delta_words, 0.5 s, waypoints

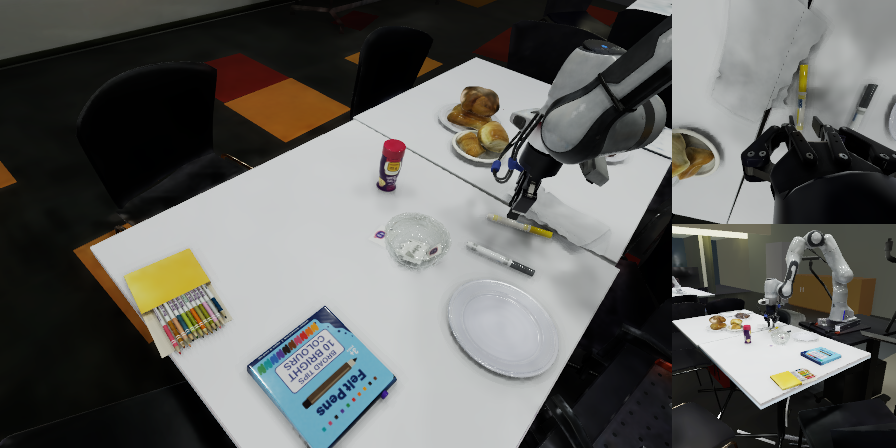R 429 551 617, 0 100 0, -39 0 -92, 39. Camera 597, 5 71 70, 100 -7 0

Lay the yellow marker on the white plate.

R right 1 down 31 ccw 2 open 1
